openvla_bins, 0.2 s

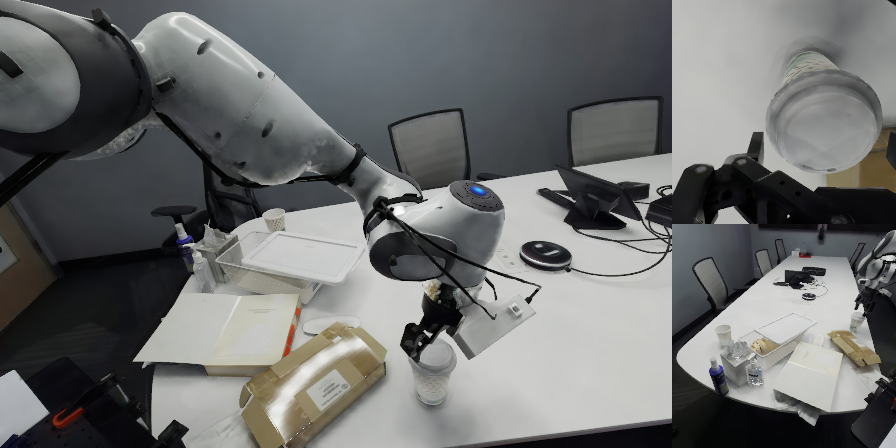R 183 234 626, 2 79 61, -86 33 -40, 88. Camera 653, -12 -88 -47

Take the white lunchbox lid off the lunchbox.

114 102 129 126 123 122 252
